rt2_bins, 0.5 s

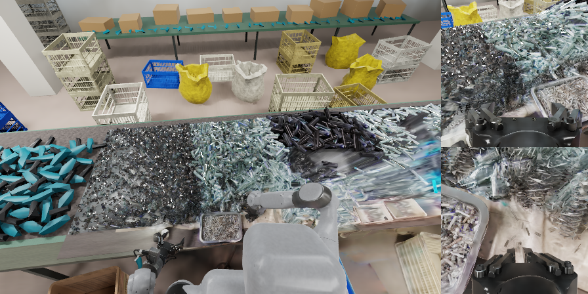R 470 -83 -9, 0 1 -100, 41 -91 -1, 12. L 309 328 192, 80 -21 -56, -26 -96 -2, 88. Camera -48 77 1264, 67 3 -74, 4 -100 -1

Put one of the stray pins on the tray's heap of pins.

0 128 128 125 128 128 127 255 128 128 128 128 128 128 0
